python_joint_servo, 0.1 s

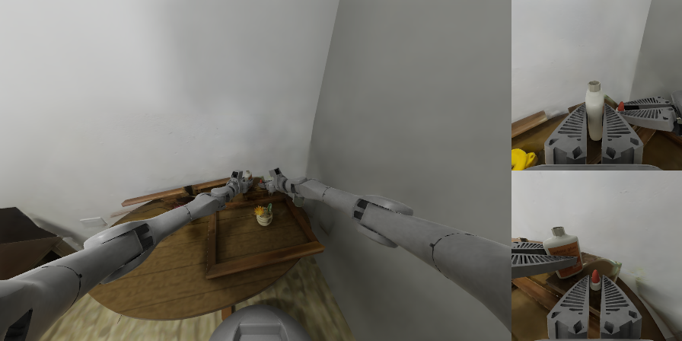R joints 3 -23 -68 -49 54 -12 12, 805 -20 117, 70 51 -50, 59 -81 0, 27. L joints 9 32 61 -72 -56 6 12, 801 65 154, 87 -35 -34, -37 -93 0, 37. Base. Camera 51 22 706, 84 0 -54, -1 -100 0
right.servo_j([0.052, -0.396, -1.189, -0.852, 0.947, -0.205, 0.207])
right.gripper.move(0.027)
left.servo_j([0.165, 0.561, 1.069, -1.257, -0.980, 0.100, 0.209])
left.gripper.move(0.037)
base.move(0.000, 0.000, 0.000)

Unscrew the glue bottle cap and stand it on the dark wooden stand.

right.servo_j([0.052, -0.389, -1.189, -0.838, 0.947, -0.198, 0.211])
right.gripper.move(0.022)
left.servo_j([0.166, 0.559, 1.069, -1.254, -0.979, 0.097, 0.207])
left.gripper.move(0.033)
